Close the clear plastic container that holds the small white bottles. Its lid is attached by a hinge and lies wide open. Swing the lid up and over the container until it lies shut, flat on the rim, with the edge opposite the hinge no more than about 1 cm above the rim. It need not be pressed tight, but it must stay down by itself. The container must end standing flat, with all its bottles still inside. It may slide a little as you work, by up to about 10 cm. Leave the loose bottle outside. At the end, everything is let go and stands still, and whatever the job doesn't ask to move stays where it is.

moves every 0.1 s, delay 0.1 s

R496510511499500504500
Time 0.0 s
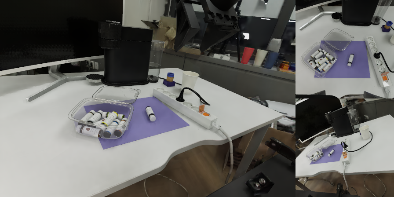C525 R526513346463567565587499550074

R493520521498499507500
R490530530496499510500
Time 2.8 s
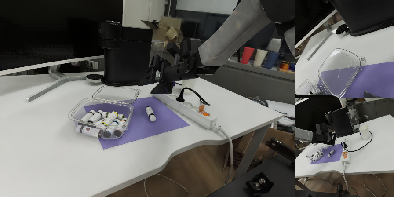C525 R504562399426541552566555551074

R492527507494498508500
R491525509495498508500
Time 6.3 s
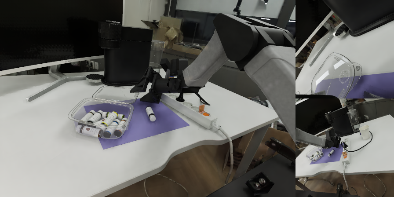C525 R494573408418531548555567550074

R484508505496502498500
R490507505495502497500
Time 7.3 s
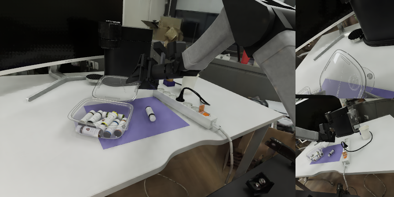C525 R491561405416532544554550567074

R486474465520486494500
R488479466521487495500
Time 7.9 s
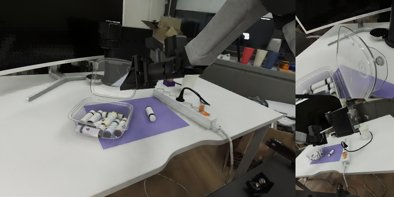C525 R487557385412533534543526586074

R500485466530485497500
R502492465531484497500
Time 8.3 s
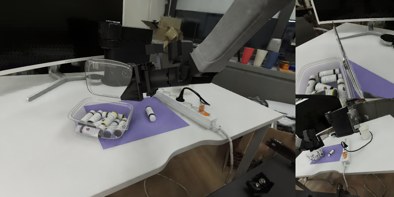C525 R489558375410531530534510593074

R495491486535484499500
R493490489536484500500
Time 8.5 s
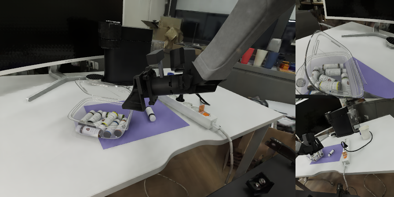C525 R491562369408530526526496596074

R491492491535484500500
R490495492535484500500
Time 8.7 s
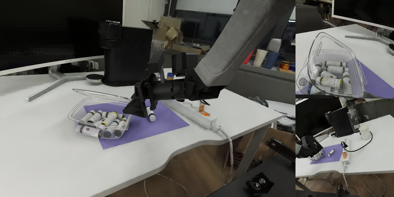C525 R491563367407527524520483597074

R498496494526487500500
R506499494517491500500
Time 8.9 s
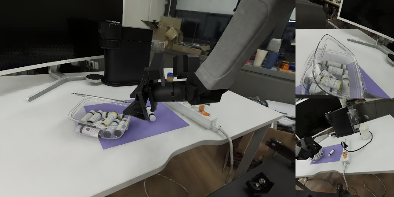C525 R491562366405524522514468594074

R513501494510494500500
R517500496507496500500
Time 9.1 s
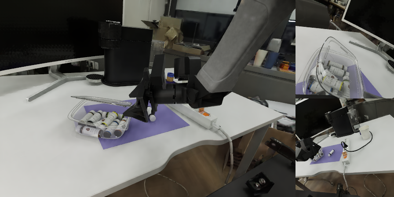C525 R491562365404522519509462592074

R515497499506497500500
R513496500505498500500
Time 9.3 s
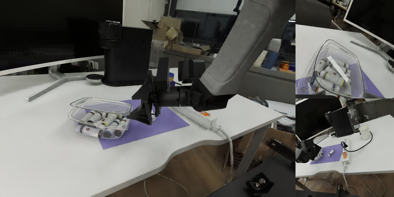C525 R494563364404522518508461592074

R512497499503499499500
R513497499
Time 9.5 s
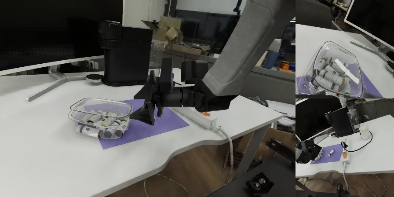C525 R495563364404521517508459591074

R513497498
R513496498
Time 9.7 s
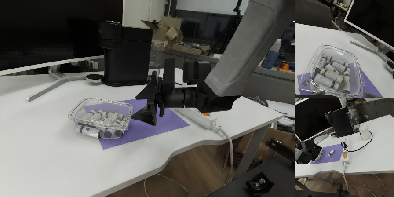C525 R497563364404521518508459591074

R510493498
R507490499503498500500
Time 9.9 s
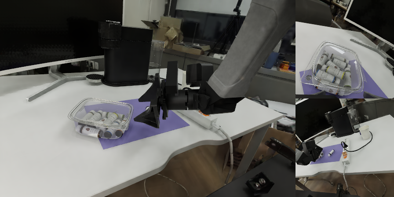C525 R499564363404522519509460591074

R504490499503498500500
R502491499502498500500
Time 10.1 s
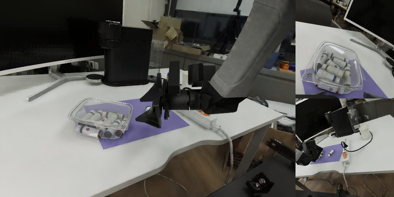C525 R500564363404521519509460591074

R500491499
R500491499
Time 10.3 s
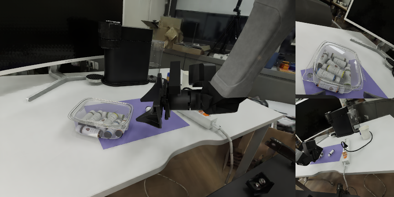C525 R501564363404521518508460591074

R500491500
R500492500
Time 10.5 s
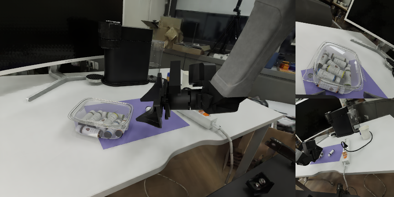C525 R500563363404521518508459591074

R501496500
hold
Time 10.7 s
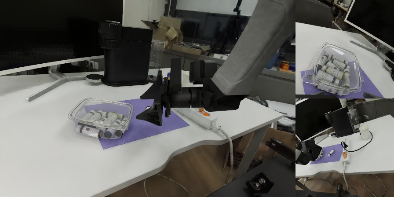C525 R500562363404521517507458590074

hold
hold
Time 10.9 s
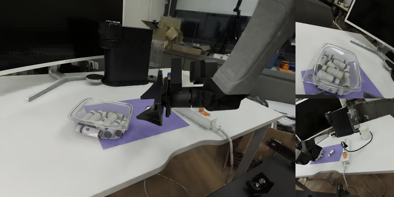C525 R501562363404521517507458591074

hold
hold
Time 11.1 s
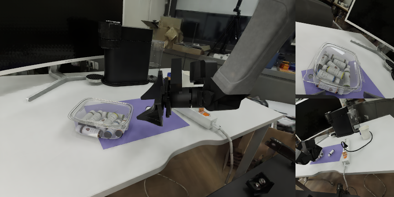C525 R501562363404521517507458591074

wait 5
R510488499
R521477497
R529459495
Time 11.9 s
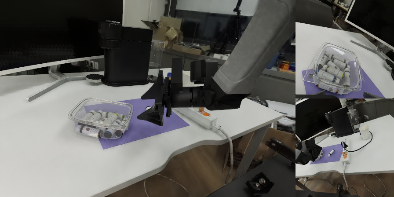C525 R502561363404521517507458591074

R531449492
R519468489498498499500
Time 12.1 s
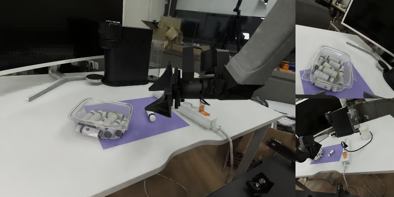C525 R508551364404520520509455589074

R508492488495497498500
R500510491493497498500
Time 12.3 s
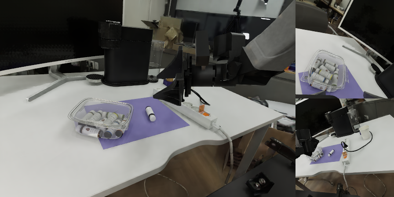C525 R511543363404519520509453588074

R499513495494498498500
R498508499497499499500
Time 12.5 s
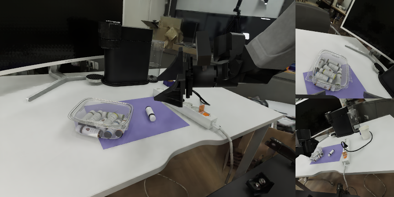C525 R511545362404520519508456589074

R498505500
R498504501
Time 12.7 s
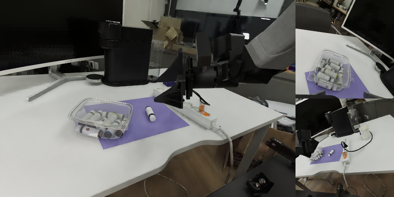C525 R511545361404521518507457590074

R498504502
R498503502
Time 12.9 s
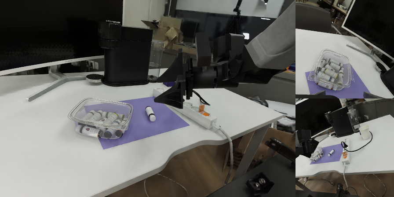C525 R511545361404521518507457590074

R498503501
R499502500
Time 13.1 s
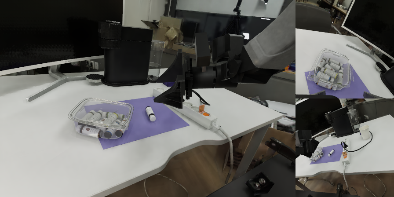C525 R511546362404521518507457590074

hold
hold
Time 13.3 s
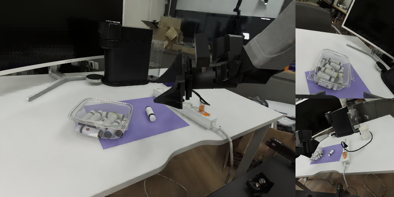C525 R511546362404521518507457590074

hold
hold
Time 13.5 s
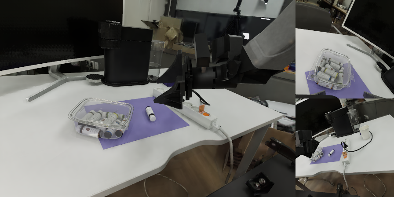C525 R511546362404521518507457590074

hold
hold
